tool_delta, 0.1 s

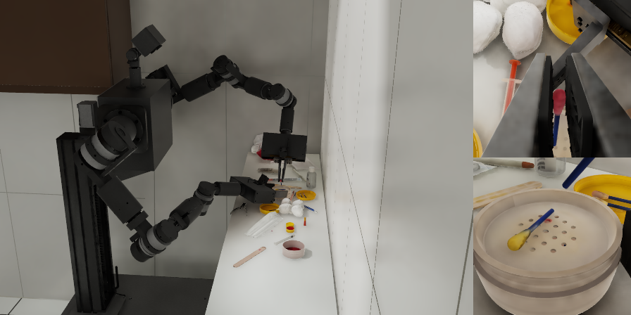R 145 775 1779, 80 26 54, 56 0 -83, 66. L 155 718 1761, -13 74 -66, -99 -3 15, 5. Camera 800, 0 34 94, 100 0 0

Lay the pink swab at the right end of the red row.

R500500500500500500514 L499501501500499458495
